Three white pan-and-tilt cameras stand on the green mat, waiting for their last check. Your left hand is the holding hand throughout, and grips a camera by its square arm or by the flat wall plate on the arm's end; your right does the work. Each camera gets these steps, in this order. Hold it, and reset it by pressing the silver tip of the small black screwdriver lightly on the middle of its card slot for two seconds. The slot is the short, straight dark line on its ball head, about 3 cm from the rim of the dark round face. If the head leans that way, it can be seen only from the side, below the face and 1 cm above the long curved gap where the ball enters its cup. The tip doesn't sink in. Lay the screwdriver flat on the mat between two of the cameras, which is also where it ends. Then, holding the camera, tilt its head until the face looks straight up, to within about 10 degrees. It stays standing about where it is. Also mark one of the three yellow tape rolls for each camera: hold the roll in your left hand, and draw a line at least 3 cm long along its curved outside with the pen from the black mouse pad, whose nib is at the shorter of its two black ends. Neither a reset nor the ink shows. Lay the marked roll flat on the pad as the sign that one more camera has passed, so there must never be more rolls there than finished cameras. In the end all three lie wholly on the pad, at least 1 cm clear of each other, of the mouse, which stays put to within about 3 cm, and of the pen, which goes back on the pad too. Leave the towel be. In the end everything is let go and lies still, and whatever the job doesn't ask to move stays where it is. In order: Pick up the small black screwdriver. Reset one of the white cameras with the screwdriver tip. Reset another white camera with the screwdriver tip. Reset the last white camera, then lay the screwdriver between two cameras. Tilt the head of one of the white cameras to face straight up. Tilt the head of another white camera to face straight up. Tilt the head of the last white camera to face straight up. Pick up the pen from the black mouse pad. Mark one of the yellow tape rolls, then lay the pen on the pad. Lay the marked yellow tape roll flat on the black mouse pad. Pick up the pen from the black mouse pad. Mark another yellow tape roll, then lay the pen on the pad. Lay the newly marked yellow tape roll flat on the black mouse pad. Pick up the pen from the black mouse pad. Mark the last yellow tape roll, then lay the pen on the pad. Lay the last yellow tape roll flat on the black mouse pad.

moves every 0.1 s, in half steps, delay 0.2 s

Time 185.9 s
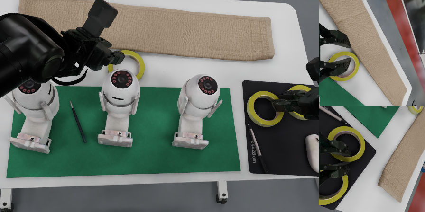C568 R615711336470587538579500561016e620605242 L496701364538577551580501440033e423619270

R502496501500500500512
R500484503500500500511
R500472503
R499454502502502501500
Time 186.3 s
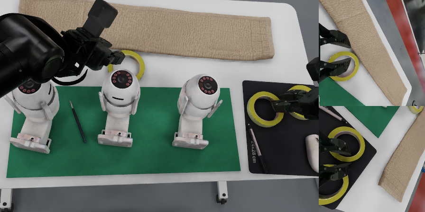C568 R615711336470588538579500561027e621604241 L496701364538577551580500440033e423619270

R496442499503504502500
R484448488506512502494
R475460477506520502494
R463482452505524503495
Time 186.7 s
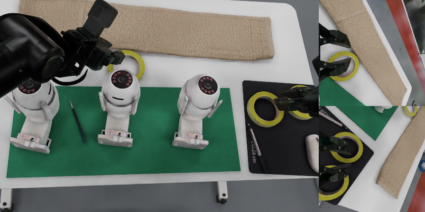C568 R613702335472587541582499557027e624599237 L496701364538577551580500440033e423619270

R461494441507526505500
R468502445504520505500
R473508442500516503500
R471508438502518501500
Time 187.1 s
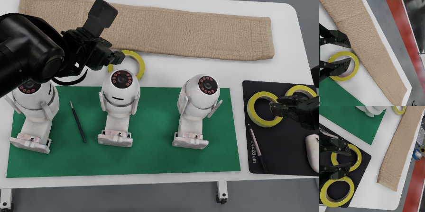C568 R606700326477584549591500542023e628592227 L496701364538577551580500440033e423619270

R468510428500516503500
R480508452499508502500
R487508459500506500500
R485506462502508501500
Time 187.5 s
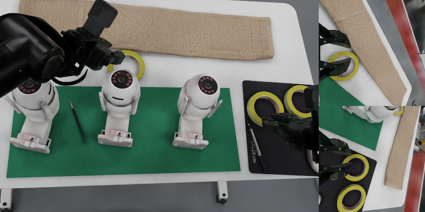C568 R601701315482583553594500533022e629588221 L496701364538577551580500440033e423619270

R483514451499508502500
R488510462499506502500
R489508470499506502500
R495504482
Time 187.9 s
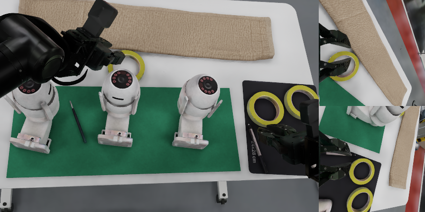C568 R598703309484582555596500528022e630586219 L496701364538577551580500440033e423619270

R494504484
R496502485
R494504484500504500500
R494504484
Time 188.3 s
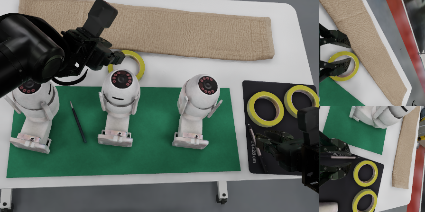C568 R597703306485582555597500526022e630585217 L496701364538577551580500440033e423619270

R494504481
R498502486
R500502493
hold
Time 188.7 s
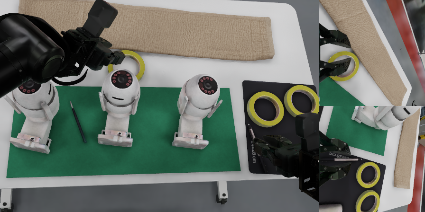C568 R596704303486582555597500524022e630584217 L496701364538577551580500440033e423619270

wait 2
L500504500
L500508500
L500514500
L498518499
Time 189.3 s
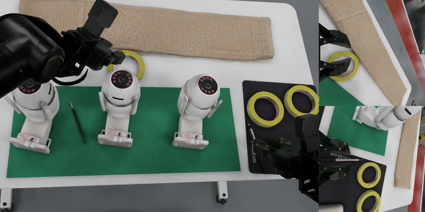C568 R596704303486582555597500525022e630584217 L496701364538577551580500440033e423620270

L498520499
L497514498
R499502502 L500514497
R500506503500502500500 L498516499
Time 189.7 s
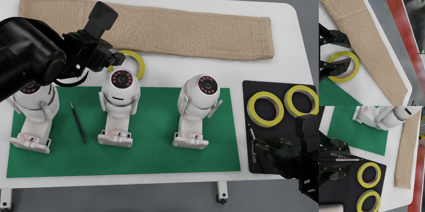C568 R596704302486582555597500525022e630584217 L496704364538577551580500440033e425620269

R499508504 L500518497
R499512504 L497516498
R498514506 L498516499
R500516507 L497516498
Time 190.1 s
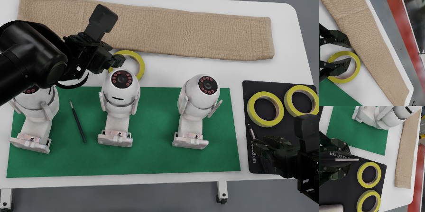C568 R596705303486582556597500524022e630585217 L496706364538577551580500440033e426621269

R499510504 L498512496
R500510503 L498512499
R500514503 L500514500
R500514503 L500516497
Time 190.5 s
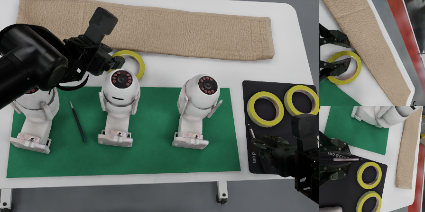C568 R596707304486582556597500524022e629587219 L496708365538577551580500440033e426622269

R499514502 L498514496
R499516502 L497510498
R498514499 L498508499
R498510499 L498506499
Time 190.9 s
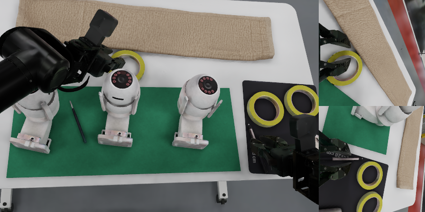C568 R596710305487582556597500524022e629589220 L496710364538577551580500440033e427623269

R498508499 L498504499
R497510500 L498504499
R500510500
R500508500
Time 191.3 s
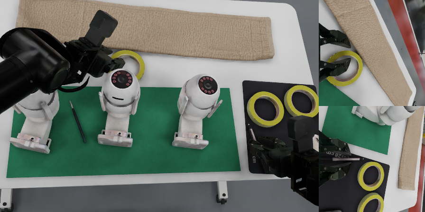C568 R596712304486582555597500524022e629590220 L496711364538577551580500440033e428623269

R500500500 L500500500
hold
hold
hold
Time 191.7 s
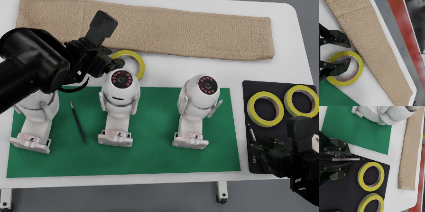C568 R596712304486582556597500524022e629591220 L496711364538577551580500440033e428623269

R500500500500500500478 L500500500500500500467
R500500500500500500478 L500500500500500500467
R504502501500500500485 L500500500500500500475
R507502500501502498492 L498500499500500500484
R507502500501502498492 L498498499500500500484
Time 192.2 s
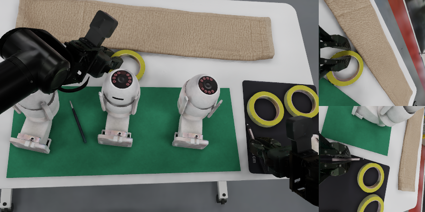C568 R595712304485582556597501524008e629590220 L496711364538577551580500440017e428623269

R503502500500500500492 L497498500500500500484
L499500502
hold
hold
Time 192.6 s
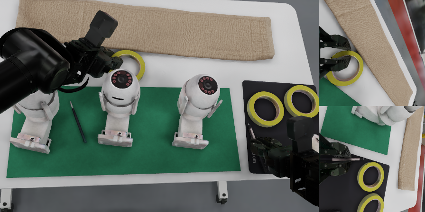C568 R596712305486582556597501524008e629590220 L496711364538577551580500439017e427623269

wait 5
R503486500 L500482500
R503472500 L500464500
R493438510 L502440504501506498490
R482414519504498501492 L505428506503512500490
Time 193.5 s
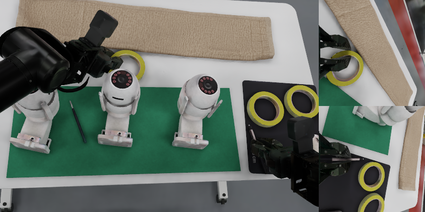C568 R596710303486582555597500524008e629588219 L496708364538577551580500439017e426621269

R469398534507494500492 L514416505503518500490
R458394542508492499492 L524412500502522501490
R446392552510490500492 L535404495502520501490
R440394553510490500492 L544400490503518500490
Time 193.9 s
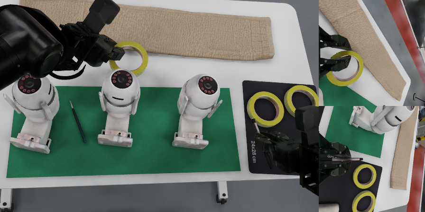C568 R591694307485582555596500527008e630582216 L499693364544577546572501430017e422615272

R442410547510490500492 L536422491501512498490e500476510
R447426541507490500492 L521448495500508500490e504488505
R450436533504492501492 L517464493
R464452526506496502492 L513474495
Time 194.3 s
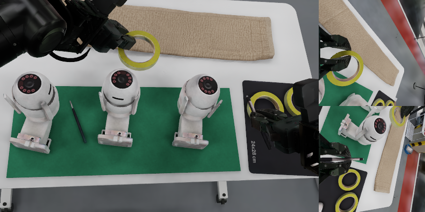C568 R581678314482580557594498533008e630580216 L505678362547577543565502424017e422608274

R458458522504494501492 L512472496501504498490
R447458519503492500492 L513470495
R433444529506488502493 L516464494500506500490
R456460520504492501492 L512474496
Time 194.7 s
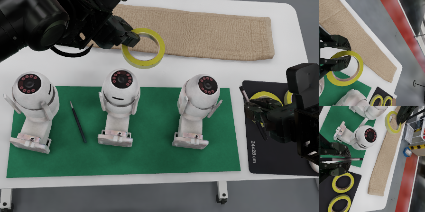C568 R573670318480580557593497537008e629582219 L508673361549577541564501423017e423606275

R453464518503492500493 L511476495
R440464516500490500493 L509476491498504499490
R425456523502486501492 L512466494
R453466518503492502493 L507476497
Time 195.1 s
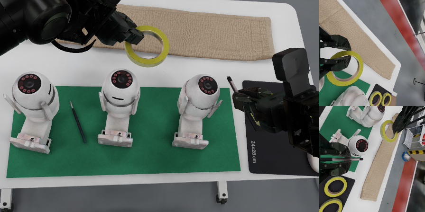C568 R563663320477580555590496543008e629585225 L510668359550577540561501421017e423604276

R448474515500488503493 L508478496500504500490
R437482509497484500493 L510474493
R421476515499482502493 L512468494501504498490
R448480512499488502493e480532542 L508478496
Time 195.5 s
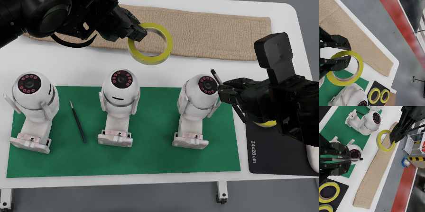C568 R552659321472581551586497552008e626590234 L511664358551577538560501420017e423602277

R454486509499488502493e481530538 L502486497
R455496505497488500493 L501490496499502502490
R453498504499488502493 L501488498
R462494505499490502493 L504490498
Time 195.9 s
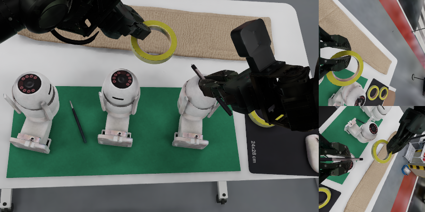C568 R543658322468583546580498560008e622595243 L512660358551577538558501419017e423600277

R472498502497492500493 L501494496
R476494503 L501494498
R479496502499496502493 L501492498500502497490
R482498502499496502493 L501492498
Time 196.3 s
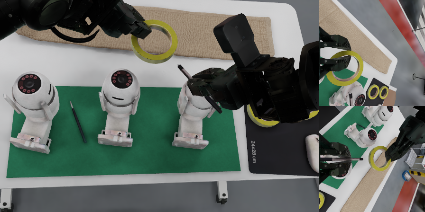C568 R537658323465583543577499564008e619598248 L513659357551577538558501418017e423599277

R482498502500494500493 L500490500
R483496503 L501488498
R480496503499496502493 L502488497
R486496502 L501492498
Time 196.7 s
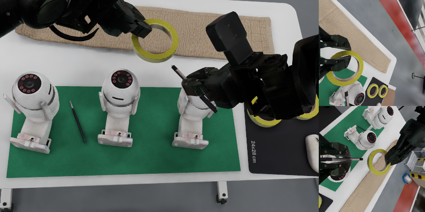C568 R534658323464584541575500566008e617598250 L513658357552577537557500418017e423599277

R493496503
R496496502
hold
hold
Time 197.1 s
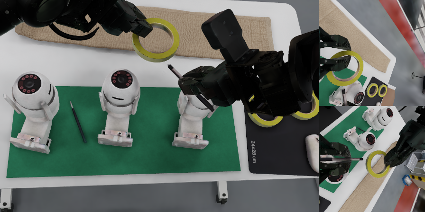C568 R532657323463584540574501567008e616599252 L513657357552577537557500418017e423598277

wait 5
R498500506
R496500512
R497500515
R495500514
R498500513501496498492
R500500510501494498492
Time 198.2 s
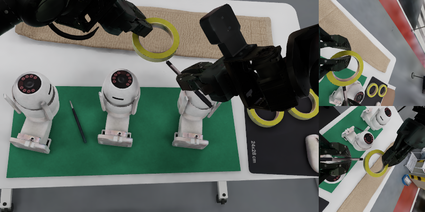C568 R531657325463584540574501567008e615599254 L513657357552577537557500418017e423598277

R509500511500488500492
R516498516500482500492
R524496525503478500493
R528494527503476500493
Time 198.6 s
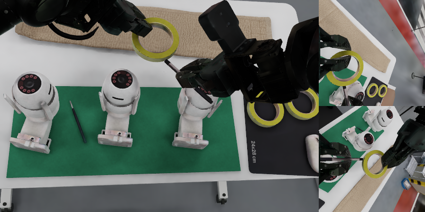C568 R532658327459584536567501574008e614599255 L513657357552577537557500418017e423598277

R531496532503476500493 L502502497
R530496534503474500493 L502502497
R529496535504474498493 L502502497
R529496538504476498493 L502502497
